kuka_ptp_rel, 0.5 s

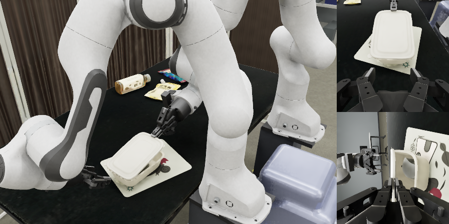R joints 69 22 -21 -145 136 113 -118, 277 235 102, 2 96 -29, -2 -29 -96, 4. L joints 29 26 29 -125 -35 95 126, 281 494 93, -1 -79 -62, -100 1 0, 63. Camera -356 947 781, 54 -66 -53, -78 -63 0

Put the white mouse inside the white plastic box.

R: PTP_REL {A1 -0.39, A2 3.97, A3 0.29, A4 1.09, A5 1.07, A6 -2.66, A7 -1.16}
R: GRIP(0.0)
L: GRIP(63.3)
